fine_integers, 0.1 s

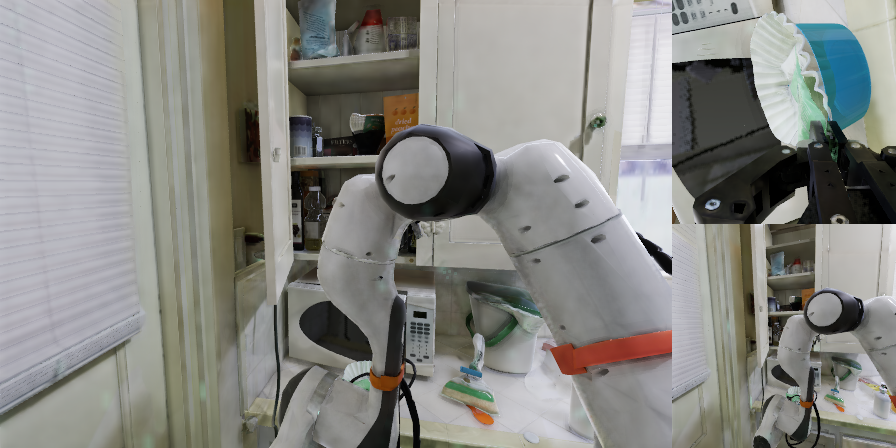R 519 22 63, 60 -75 -27, -1 34 -94, 4. Camera -78 423 561, 85 -52 -11, -52 -85 0
51947,2210,6341,-5078,21020,-14771,439

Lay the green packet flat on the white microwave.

49979,2152,10324,-5273,20624,-14876,20
